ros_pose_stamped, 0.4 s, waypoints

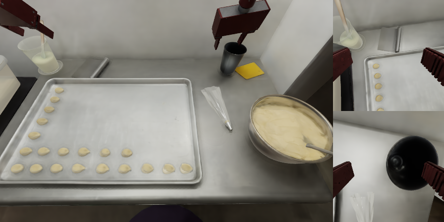R 792 -253 160, 31 -5 -95, 16 -98 10, 92. L 664 413 273, 56 -8 -82, -14 -99 0, 92. Base. Head 0 54. Camera 182 1 534, 58 0 -82, 0 -100 0
right_pose: {position: {x: 0.7916, y: -0.2526, z: 0.1603}, orientation: {x: 0.984, y: 0.085, z: 0.153, w: 0.040}}
right_gripper: {position: 0.0920}
left_pose: {position: {x: 0.6644, y: 0.4133, z: 0.2725}, orientation: {x: 0.953, y: -0.065, z: 0.296, w: 0.020}}
left_gripper: {position: 0.0920}
base: {forward: 0.0000, left: 0.0000, turn_left: 0.000}
head: {pan: 0.000, tilt: 0.947}

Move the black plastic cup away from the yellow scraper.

right_pose: {position: {x: 0.8026, y: -0.2538, z: 0.1074}, orientation: {x: 0.984, y: 0.087, z: 0.148, w: 0.040}}
right_gripper: {position: 0.0311}
left_pose: {position: {x: 0.6645, y: 0.4131, z: 0.2725}, orientation: {x: 0.953, y: -0.066, z: 0.296, w: 0.020}}
base: {forward: 0.0000, left: 0.0000, turn_left: -0.001}
